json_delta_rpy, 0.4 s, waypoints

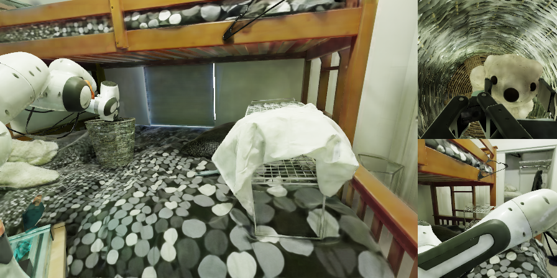R 363 828 208, -3 52 -85, 95 28 14, 51. Camera 226 -500 514, 50 81 -29, 84 -54 -4

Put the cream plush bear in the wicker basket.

{"arm": {"position": {"x": 8.8, "y": -11.7, "z": -16.6}, "rotation": {"roll": -3.8, "pitch": -0.8, "yaw": -0.7}, "grip": 0.15}}
